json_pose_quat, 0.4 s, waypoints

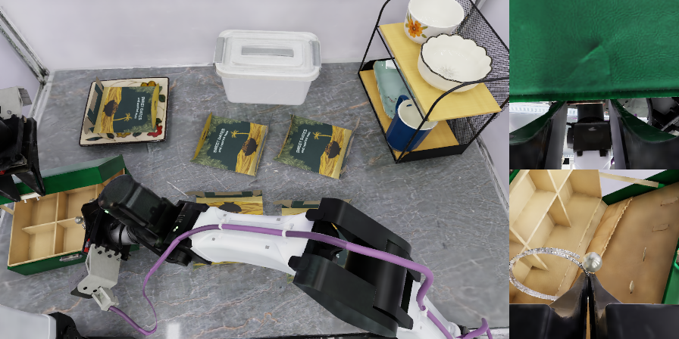R 230 298 133, 7 91 -42, 4 41 91, 3. L 242 366 210, 1 -1 -100, 24 -97 1, 34. Camera -2 -8 707, 49 1 -87, 0 -100 -1
{"right": {"position": [0.230, 0.298, 0.133], "rotation": [0.018, 0.037, 0.841, 0.540], "gripper": 0.003}, "left": {"position": [0.242, 0.366, 0.210], "rotation": [0.006, 0.993, 0.119, 0.006], "gripper": 0.034}}

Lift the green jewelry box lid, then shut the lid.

{"right": {"position": [0.230, 0.299, 0.092], "rotation": [0.019, 0.033, 0.883, 0.468], "gripper": 0.000}, "left": {"gripper": 0.000}}
